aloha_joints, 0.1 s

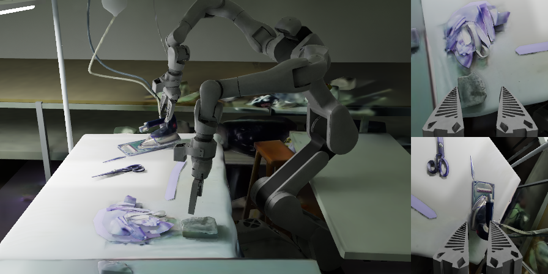R joints 91 -37 -159 -107 157 -50 -48, 455 -377 198, 10 -37 -92, 21 -90 38, 59. L joints -46 57 106 -84 -79 72 -15, 551 336 91, 11 -6 -99, -52 -86 0, 119. Camera 991 1617 826, -33 -88 -34, -94 35 0
[-0.796, 1.000, 1.844, -1.465, -1.382, 1.249, -0.258, 0.99, 1.590, -0.654, -2.769, -1.864, 2.735, -0.864, -0.836, 0.49]

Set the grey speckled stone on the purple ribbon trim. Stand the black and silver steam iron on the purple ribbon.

[-0.839, 1.026, 1.914, -1.443, -1.498, 1.217, -0.174, 1.00, 1.588, -0.643, -2.785, -1.834, 2.757, -0.870, -0.850, 0.50]
